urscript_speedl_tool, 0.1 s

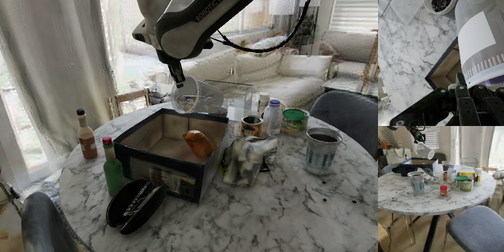R -37 230 774, 12 84 54, 29 49 -82, 6. Camera 485, -1 44 90, 100 3 0

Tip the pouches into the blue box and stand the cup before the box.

speedl(in_tool([-0.025, -0.003, 0.051, 0.45, 0.36, -0.38]), a=5)
rq_move(255)
